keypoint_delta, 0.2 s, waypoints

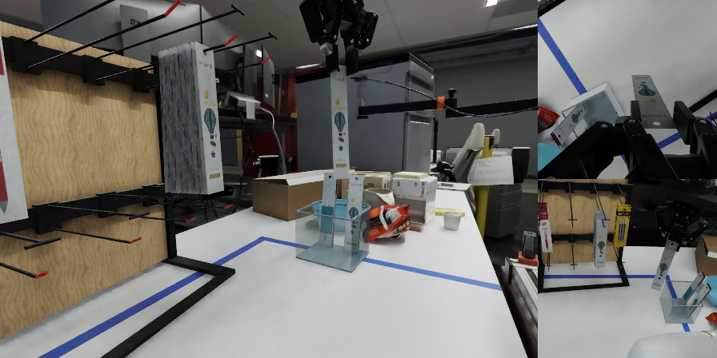R 118 -118 447, 2 99 -10, -90 -3 -44, 33. Camera 267, 0 13 99, 100 2 0

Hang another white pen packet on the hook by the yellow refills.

R481494461470501506533503527
